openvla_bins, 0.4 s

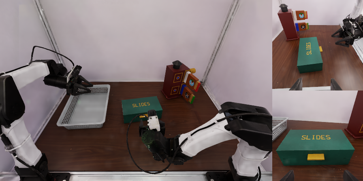R 65 154 649, -15 -48 86, 99 -11 11, 70. L -235 -13 645, 96 21 19, 2 63 -77, 42. Camera 659, 0 -77 -63

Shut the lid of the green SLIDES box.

126 110 73 130 119 127 188 128 128 128 128 128 128 113
